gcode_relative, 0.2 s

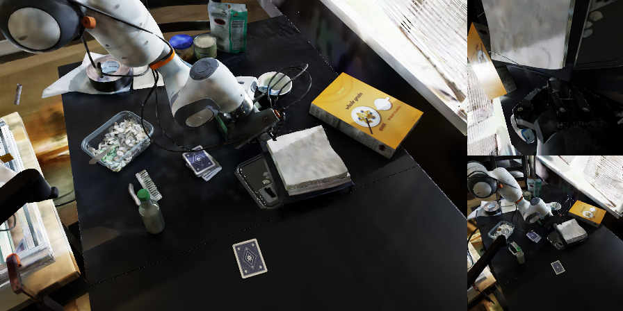R 718 -199 29, 47 -14 -87, -85 18 -49, 37. Camera 265 -736 844, 33 52 -79, 84 -54 -1

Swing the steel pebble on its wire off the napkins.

G91 G1 X0.7 Y-0.1 Z0.4 A0.0 B0.0 C0.0 S50.1
